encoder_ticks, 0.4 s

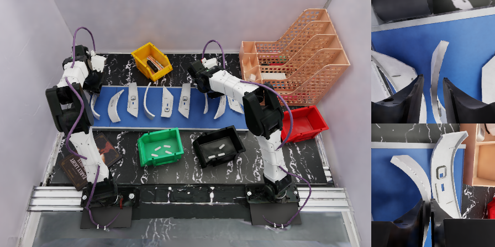R joints 34 125 98 -49 42 21, 427 -145 84, 54 -46 -70, -3 -85 53, 3. L joints 13 121 98 -45 0 25, 450 419 70, 36 8 -93, -18 -97 -15, 24. Camera -203 36 946, 49 -2 -87, -2 -100 1
2433,3466,3168,1490,2531,2282,3,2193,3423,3161,1535,2048,2330,24

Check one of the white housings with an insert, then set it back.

2433,3470,3151,1502,2528,2268,17,2193,3423,3161,1535,2048,2330,25
